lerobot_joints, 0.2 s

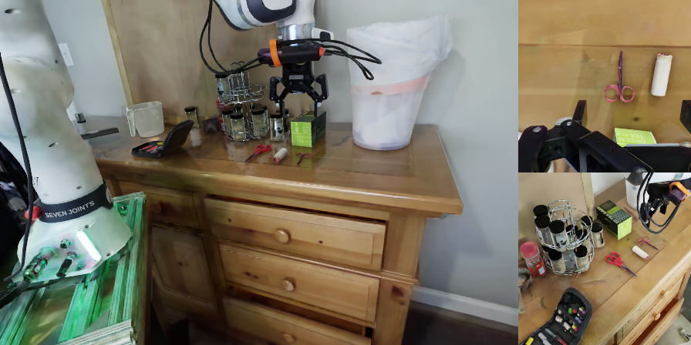R joints 2 6 6 -125 -2 132 -39, 541 71 130, 0 0 -100, -74 67 0, 87. Camera 219 -593 335, 25 86 -44, 94 -33 -10
{"j1.pos": 1.8, "j2.pos": 6.3, "j3.pos": 5.9, "j4.pos": -125.4, "j5.pos": -2.0, "j6.pos": 132.1, "j7.pos": -38.5, "grip.pos": 100}

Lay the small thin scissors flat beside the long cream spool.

{"done": true}
